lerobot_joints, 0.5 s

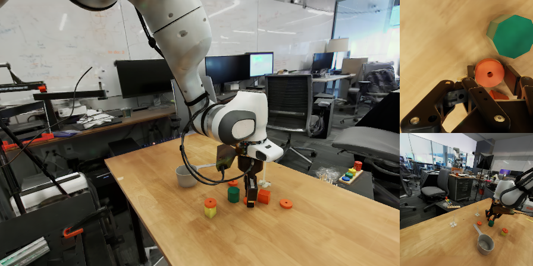R joints 6 47 -4 -108 7 154 37, 615 17 14, 0 1 -100, 65 76 0, 44. Camera 209 -355 429, 51 80 -32, 83 -55 -6
{"j1.pos": 6.1, "j2.pos": 46.7, "j3.pos": -4.5, "j4.pos": -107.6, "j5.pos": 6.5, "j6.pos": 154.2, "j7.pos": 37.4, "grip.pos": 50}

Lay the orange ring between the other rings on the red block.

{"j1.pos": 6.2, "j2.pos": 42.1, "j3.pos": -4.7, "j4.pos": -110.0, "j5.pos": 5.7, "j6.pos": 151.9, "j7.pos": 36.2, "grip.pos": 0}
